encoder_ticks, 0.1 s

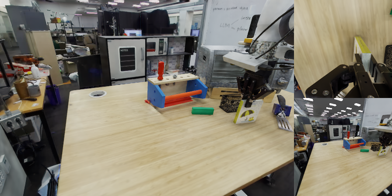R joints -17 -14 24 -139 5 128 113, 461 61 91, 2 -2 -100, 94 -35 3, 14. Camera 246 628 336, 76 -47 -44, -52 -86 2
1855,1893,2327,469,2107,3499,3332,14

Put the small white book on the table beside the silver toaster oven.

1850,1902,2330,476,2113,3498,3328,0
